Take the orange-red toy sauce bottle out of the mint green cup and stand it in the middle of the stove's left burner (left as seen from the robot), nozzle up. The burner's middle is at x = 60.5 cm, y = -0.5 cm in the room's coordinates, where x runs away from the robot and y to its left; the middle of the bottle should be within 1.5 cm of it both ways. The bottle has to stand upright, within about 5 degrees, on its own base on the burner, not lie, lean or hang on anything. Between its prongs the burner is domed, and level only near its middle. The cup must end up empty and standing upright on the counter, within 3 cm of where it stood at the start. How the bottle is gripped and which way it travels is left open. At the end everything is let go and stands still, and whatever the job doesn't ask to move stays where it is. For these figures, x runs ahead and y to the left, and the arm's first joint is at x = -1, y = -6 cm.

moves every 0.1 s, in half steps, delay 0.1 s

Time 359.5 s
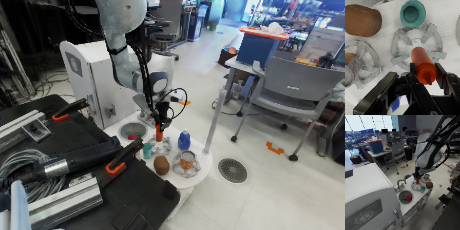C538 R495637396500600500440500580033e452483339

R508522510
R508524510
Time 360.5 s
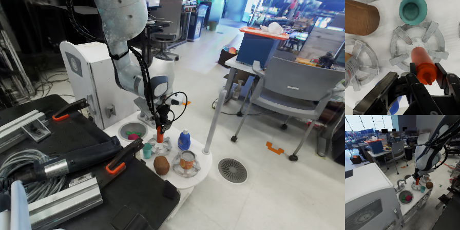C538 R496641397500600500440500580033e452487339

hold
hold
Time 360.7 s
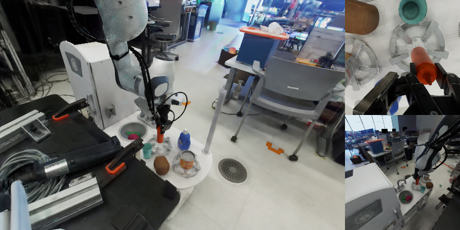C538 R496641397500600500440500580033e452487339

hold
hold
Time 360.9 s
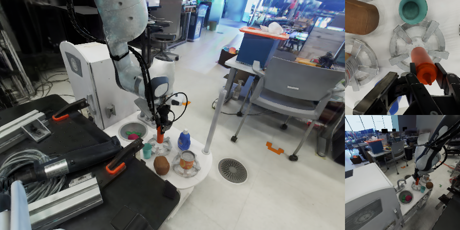C538 R496641397500600500440500580033e452488339

hold
R498506500
R496514499498502500490
R497522497
R498526500
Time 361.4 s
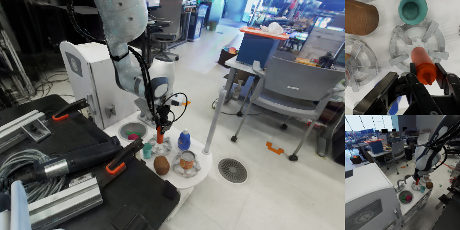C538 R496642397500600500440500580033e452488339

R498526500
R500524502
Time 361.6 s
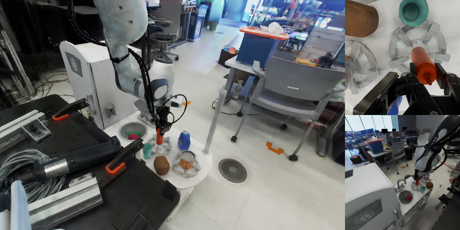C538 R496644397499600500440500580033e452490339

R501522502
R501518504
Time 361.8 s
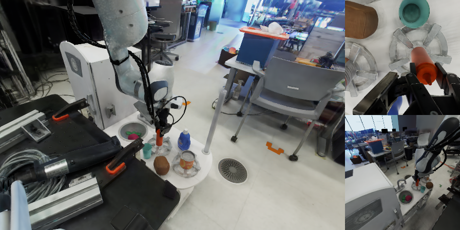C538 R495646396499600499440500580033e452491339

R501516504
R501514504
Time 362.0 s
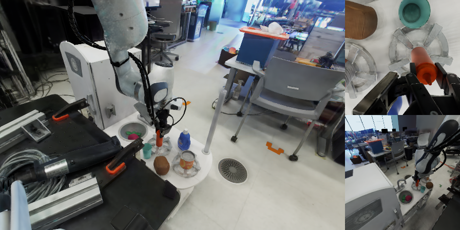C538 R495647396499600499440500580033e452493339

R501510504
R501506502
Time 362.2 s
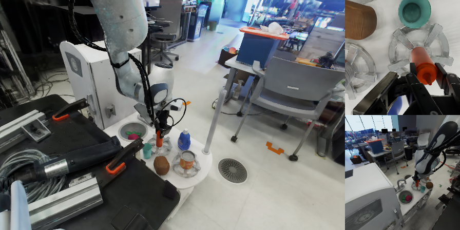C538 R495648397499600499440500580033e452494339

R501504502
hold
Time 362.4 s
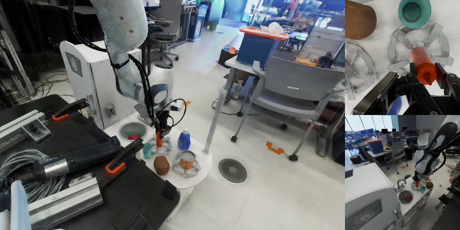C538 R496648397499600500440500580033e452494339

hold
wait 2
R500502500498502500540
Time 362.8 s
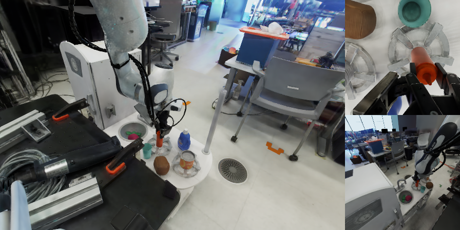C538 R496648397500600500440500580033e452494339

R500502500498502500540
R500500500498500500540
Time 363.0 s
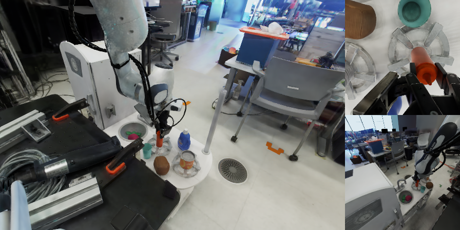C538 R496648397499600500440500580036e452494339

R500498500498500500540
R500484500498500500538
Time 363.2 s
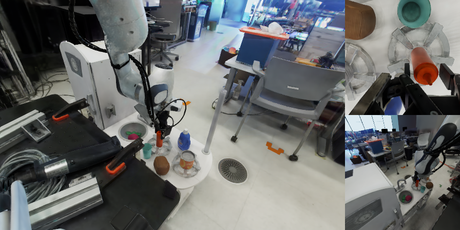C538 R496649397499600499440500580053e452495339

R502470500500500498529
R502440499500500498521
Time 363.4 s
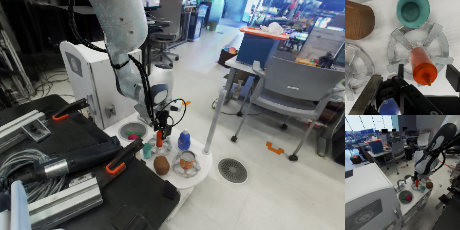C538 R495649397499600499440500580070e452495339

R501410496498500500513
R499384489
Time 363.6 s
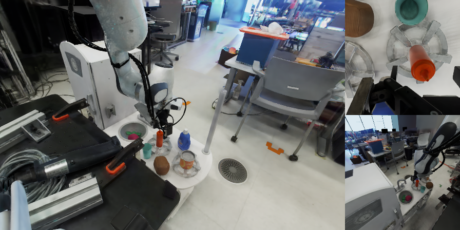C538 R496647399500600500440500580085e452493339

R492366483
R487392476
